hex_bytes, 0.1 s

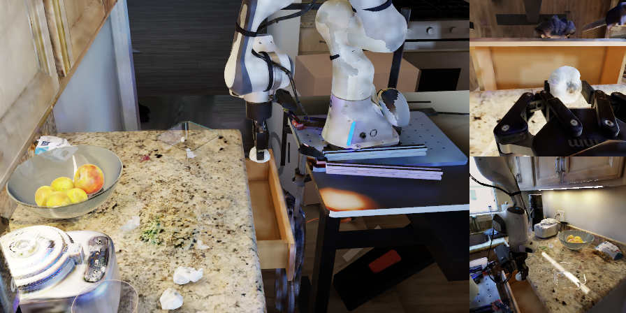R 73 735 1245, 3 99 -10, 5 -10 -99, 55. Camera 796, 0 51 86, 100 0 0

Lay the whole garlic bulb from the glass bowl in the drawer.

81A80681880F7E97F7D39
